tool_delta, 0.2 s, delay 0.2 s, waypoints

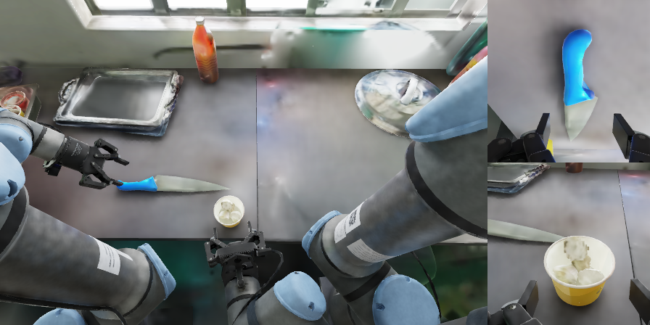R -39 668 180, -17 46 87, 98 0 19, 87. L -370 647 334, 59 80 -1, 2 0 100, 64. Camera 735, -1 87 50, 100 1 0

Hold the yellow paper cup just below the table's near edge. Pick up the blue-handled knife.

R506498490500500500501 L495500490500500500501
